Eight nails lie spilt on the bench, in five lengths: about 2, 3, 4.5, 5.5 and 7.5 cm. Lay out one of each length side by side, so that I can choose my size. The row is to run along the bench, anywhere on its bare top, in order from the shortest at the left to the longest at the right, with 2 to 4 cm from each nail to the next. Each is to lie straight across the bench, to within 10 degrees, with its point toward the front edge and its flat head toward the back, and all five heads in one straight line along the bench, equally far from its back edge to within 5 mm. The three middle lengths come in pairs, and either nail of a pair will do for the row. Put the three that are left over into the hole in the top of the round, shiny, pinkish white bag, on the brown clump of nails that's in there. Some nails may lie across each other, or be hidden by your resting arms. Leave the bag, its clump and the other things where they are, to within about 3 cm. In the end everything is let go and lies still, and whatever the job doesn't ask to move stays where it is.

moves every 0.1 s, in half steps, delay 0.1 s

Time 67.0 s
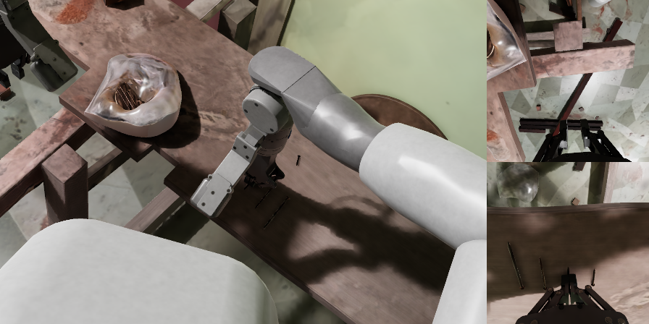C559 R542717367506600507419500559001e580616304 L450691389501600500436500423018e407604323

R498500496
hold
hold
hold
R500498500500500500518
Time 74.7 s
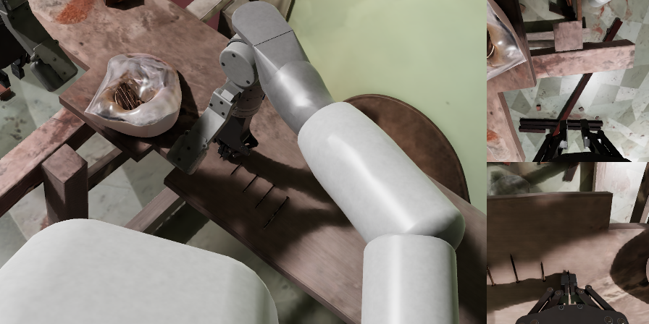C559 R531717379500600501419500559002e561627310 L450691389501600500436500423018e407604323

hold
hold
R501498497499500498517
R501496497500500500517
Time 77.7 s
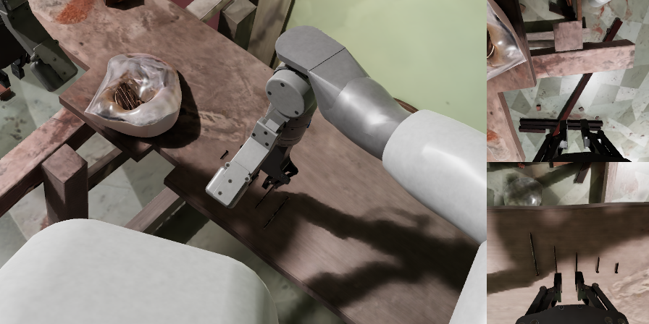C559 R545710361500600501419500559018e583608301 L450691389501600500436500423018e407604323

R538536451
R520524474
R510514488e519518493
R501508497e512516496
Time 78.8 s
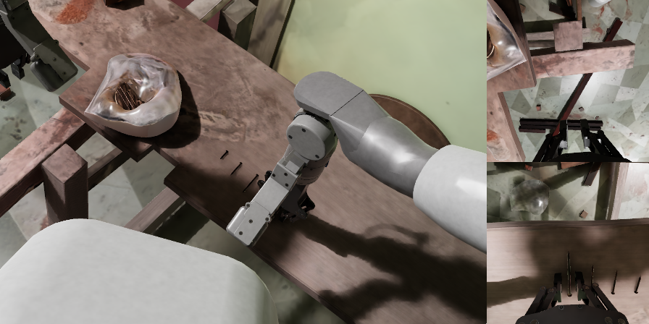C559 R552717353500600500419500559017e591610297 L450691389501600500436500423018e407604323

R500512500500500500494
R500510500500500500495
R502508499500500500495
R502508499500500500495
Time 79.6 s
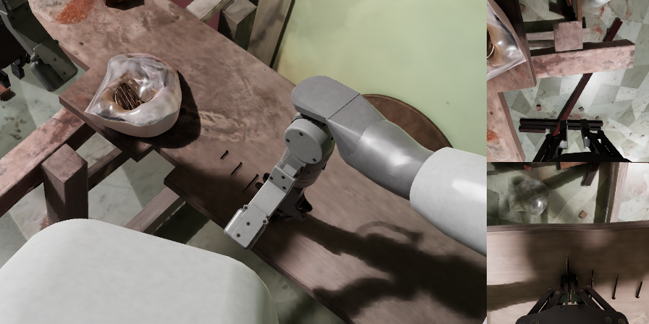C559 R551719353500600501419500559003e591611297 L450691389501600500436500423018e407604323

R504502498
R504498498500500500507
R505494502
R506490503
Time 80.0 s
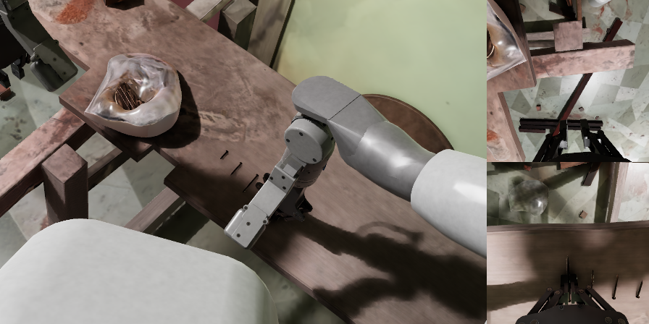C559 R552719353500600501420500559003e592612297 L450691389501600500436500423018e407604323

R505490504
R502492504
R501496502
R501496502
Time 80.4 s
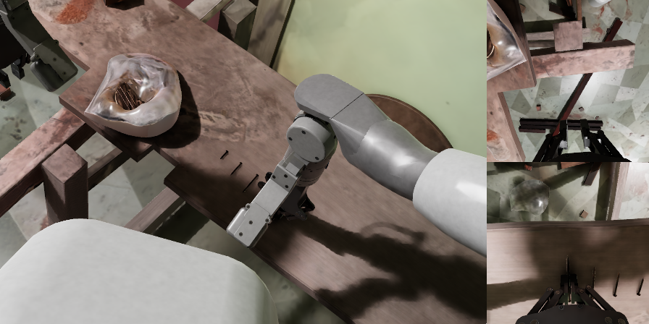C559 R552718353500600500420500559003e592612297 L450691389501600500436500423018e407604323

R499496503
R499496503
R499496503
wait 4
R500498500500500500516
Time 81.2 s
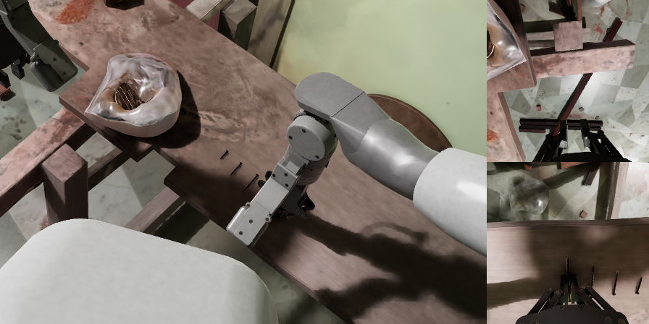C559 R552717354500600501420500559003e592612297 L450691389501600500436500423018e407604323

R500498500500500500516
R500494500500500500511
R500490500
R499462498
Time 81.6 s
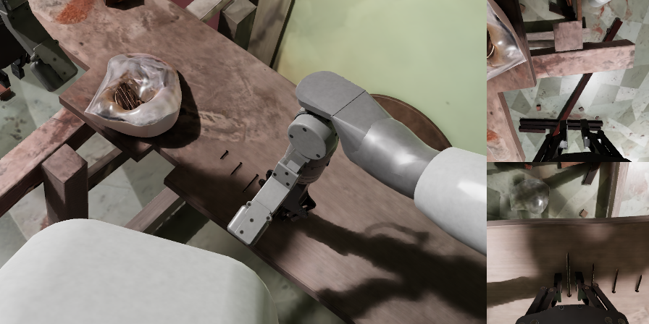C559 R552716354501600501420500559018e592611296 L450691389501600500436500423018e407604323

R499440498
R497418504
R496408502
R496426502
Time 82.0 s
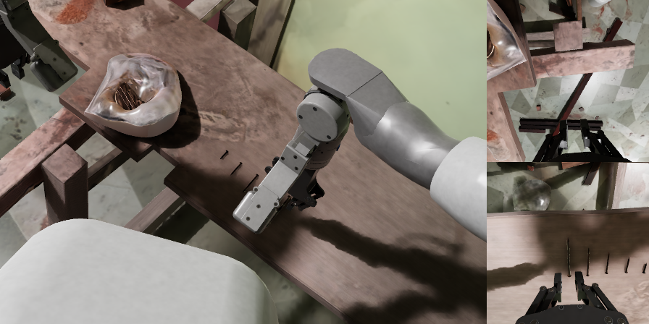C559 R553704354501600500420501560018e593605294 L450691389501600500436500423018e407604323

R499452503e487456489
R499480498e487468496
R503492501
hold
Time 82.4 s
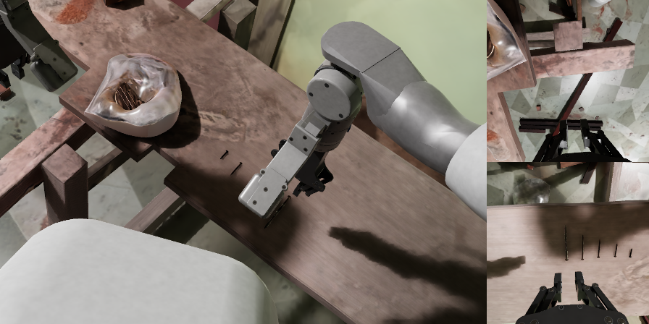C559 R552695354500600501420500559018e592598292 L450691389501600500436500423018e407604323

hold
hold
hold
hold
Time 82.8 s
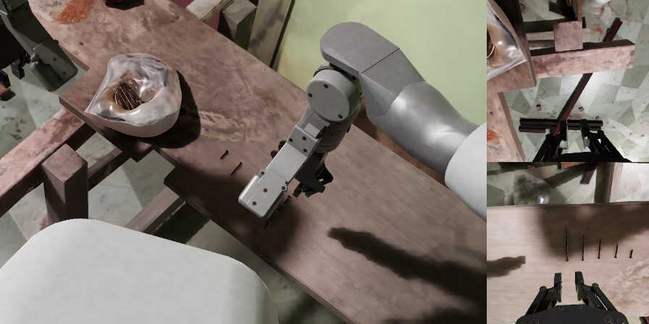C559 R552695354500600501419500559018e592598292 L450691389501600500436500423018e407604323

hold
hold
hold
hold
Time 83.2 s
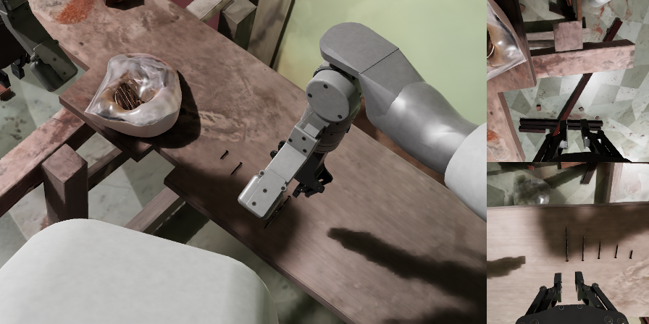C559 R552695354500600501419500559018e592598292 L450691389501600500436500423018e407604323

hold
hold
hold
hold
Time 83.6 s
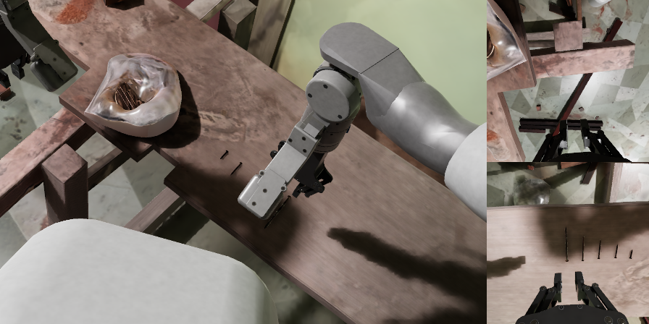C559 R552695354500600501420500559018e592598292 L450691389501600500436500423018e407604323

done
